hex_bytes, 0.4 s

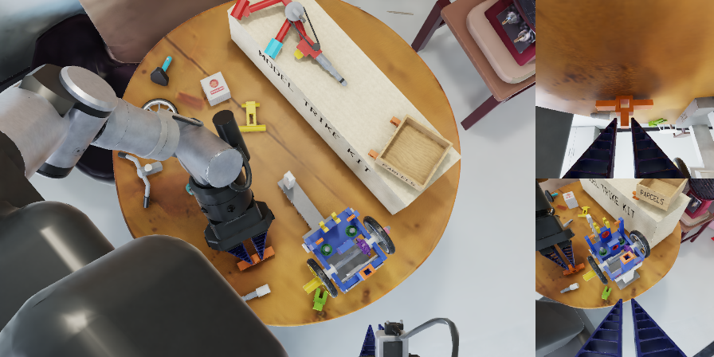R 167 1093 -61, -6 72 69, 100 2 7, 13. L -24 1275 61, 26 82 -51, 89 0 45, 19. Camera 1312, 0 99 16, 100 0 0

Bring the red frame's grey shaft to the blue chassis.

800800800800800800DEC8057FC76B7FD7F57F9D14
